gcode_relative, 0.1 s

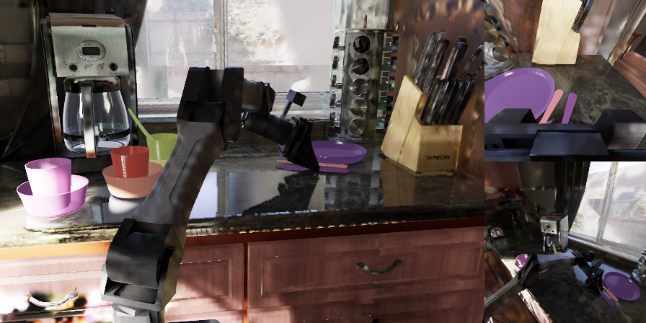R 485 -353 12, -8 -91 -42, -100 6 5, 40. Camera -456 -73 298, 96 -11 -27, -12 -99 0

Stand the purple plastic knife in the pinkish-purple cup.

G91 G1 X0.0 Y0.0 Z0.0 A0.0 B0.2 C0.3 S35.1
